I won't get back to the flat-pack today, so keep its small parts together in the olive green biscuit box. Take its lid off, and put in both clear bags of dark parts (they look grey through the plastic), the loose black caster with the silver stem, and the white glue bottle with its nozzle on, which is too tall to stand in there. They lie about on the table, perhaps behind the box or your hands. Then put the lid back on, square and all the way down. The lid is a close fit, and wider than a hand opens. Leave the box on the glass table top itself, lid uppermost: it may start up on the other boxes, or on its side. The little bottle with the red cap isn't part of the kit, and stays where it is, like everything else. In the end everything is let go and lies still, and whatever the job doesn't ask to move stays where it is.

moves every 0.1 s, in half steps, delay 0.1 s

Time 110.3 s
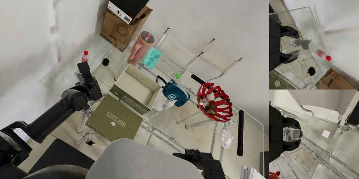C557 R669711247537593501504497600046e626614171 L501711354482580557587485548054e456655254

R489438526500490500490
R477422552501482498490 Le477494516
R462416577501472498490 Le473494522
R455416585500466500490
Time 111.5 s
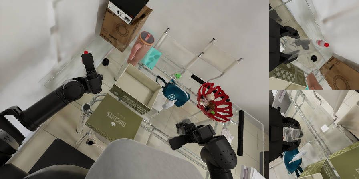C557 R637679285530593521454495589046e628614188 L513699358504582557593477527054e449651265

R426450596510468493490 L552434537505542512490
R421460596508468492490 L542434528501538517490
R419474598504470493490 L544428527500534515490
R418482600502472492490 L546426527499532510490
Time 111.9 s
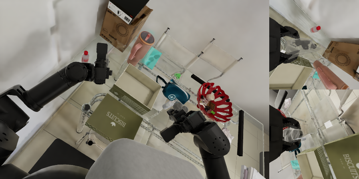C557 R621672302528591531435494576046e625616202 L525687364515582555599484497053e450644280

R418490602499474496490 L554426530498534506490
R416494599494476498490 L557428533499534504490
R416494599491480502490 L530454525499518502490
R416492599492482506490 L502482515
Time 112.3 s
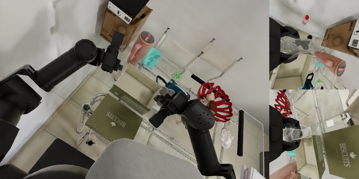C557 R601673323522592531421498562046e614615225 L537672368526584548595487472053e457635293

R431504584494486507490 L491502504
R445516570495490505490 L491500504
R475548539496494501490 L493500504
R495570517 L495498505
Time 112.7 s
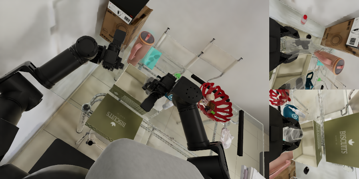C557 R588678337516594529416497555046e603611240 L537673369525584548595487472053e457633295

R506588502 L497498503
R500592500 L498500501e487490509
R499584502 Le487490509
R502578501
